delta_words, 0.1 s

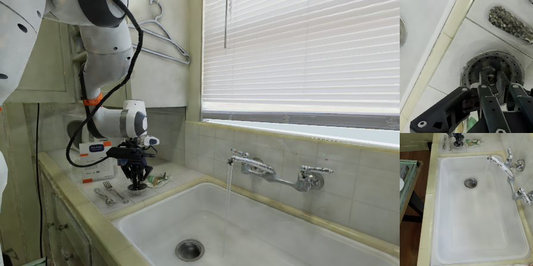R -252 359 753, 0 100 0, -97 0 25, 14. Camera 567, 0 18 98, 100 -1 0

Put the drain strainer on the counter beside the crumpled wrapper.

R open 13
